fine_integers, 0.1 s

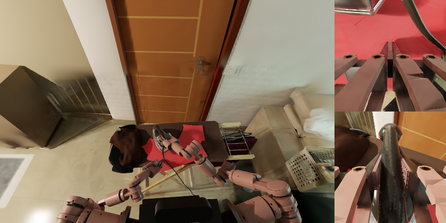R 511 52 146, 73 38 -57, 46 -89 0, 25. L 368 59 20, 59 -50 -64, -65 -76 0, 0. Camera -58 46 1129, 62 -4 -78, -7 -100 -1
51065,5174,14587,-25258,-6230,-13291,2454,36835,5939,1956,24430,-8995,11476,0

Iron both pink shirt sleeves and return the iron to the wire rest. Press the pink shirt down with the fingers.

49331,10375,14196,-24935,-6566,-13184,0,36840,5936,1965,24428,-8997,11479,0
